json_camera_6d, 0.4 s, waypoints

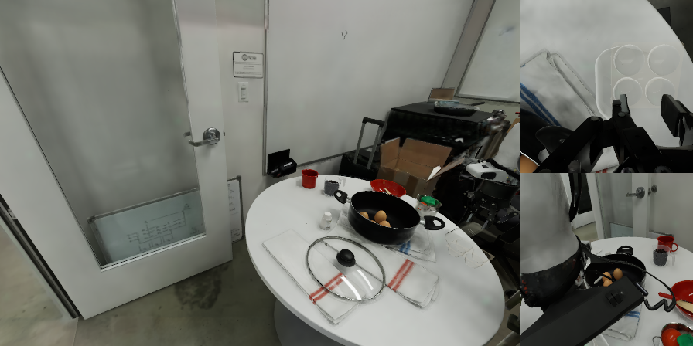R 729 167 700, -1 89 45, 43 41 -80, 33. Camera 602, 2 -88 -47
{"arm": {"position": [0.729, 0.167, 0.700], "rotation": [0.904, -0.185, 0.385, 0.427, 0.412, -0.805], "gripper": 0.033}}

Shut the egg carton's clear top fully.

{"arm": {"position": [0.743, 0.211, 0.686], "rotation": [0.904, -0.182, 0.387, 0.427, 0.430, -0.795], "gripper": 0.033}}
